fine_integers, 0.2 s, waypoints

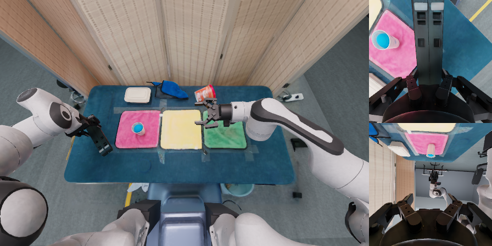R 510 -64 318, 0 99 -14, -100 -1 -7, 85. L 459 500 173, -2 -8 -100, -69 72 -4, 59. Camera 210 -29 875, 41 3 -91, 4 -100 -1
50991,-6362,31801,-13504,12527,10894,8464,45903,50036,17277,11539,-28736,1019,5898

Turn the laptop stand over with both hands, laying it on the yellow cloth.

50657,-6259,32451,-12560,11340,11325,8493,46317,45808,19194,12254,-27947,2631,2479
